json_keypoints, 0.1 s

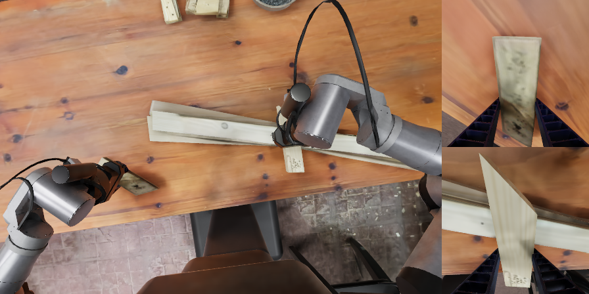R 256 -224 67, -15 0 -99, -2 -100 0, 45. L 226 294 31, 0 0 -100, 78 -62 0, 51. Camera 292 -43 791, -2 3 -100, -15 -99 -3
{"right": {"points": [274.4, -224.3, 186.0, 256.4, -191.7, 67.3, 255.4, -257.0, 67.5]}, "left": {"points": [226.5, 293.9, 151.5, 253.9, 271.7, 31.3, 198.0, 316.2, 31.6]}}

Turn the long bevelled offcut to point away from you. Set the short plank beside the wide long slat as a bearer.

{"right": {"points": [266.7, -192.9, 196.0, 249.4, -182.5, 77.3, 249.2, -202.5, 77.2]}, "left": {"points": [225.3, 310.5, 161.1, 236.8, 300.4, 41.1, 214.6, 321.1, 41.0]}}
